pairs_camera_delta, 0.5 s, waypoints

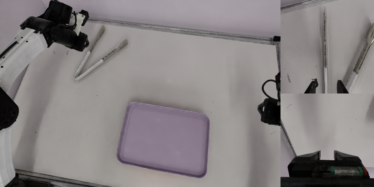R 388 47 595, 8 -7 99, -99 -12 7, 26. L -231 -208 787, 21 -10 97, 91 38 -16, 25. Camera 758, -1 -37 -93

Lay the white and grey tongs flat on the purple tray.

L: position x=-2 y=-4 z=+8 rotation rx=+0.2 ry=+0.3 rz=-0.2 grip=+1
